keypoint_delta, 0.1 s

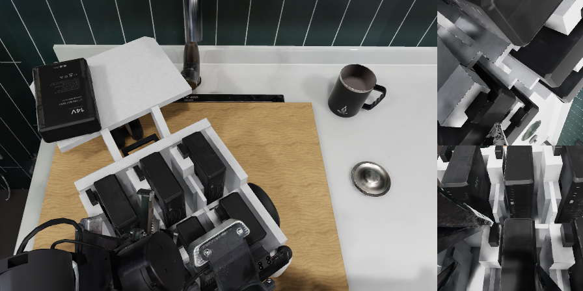R 0 529 130, -52 54 66, 82 11 56, 59. L -48 535 163, 32 75 57, 5 -62 78, 0. Camera 753, 3 86 52, 100 -4 0

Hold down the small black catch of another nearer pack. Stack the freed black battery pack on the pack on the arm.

R504517501525522510521504501 L499499500501501498501501498
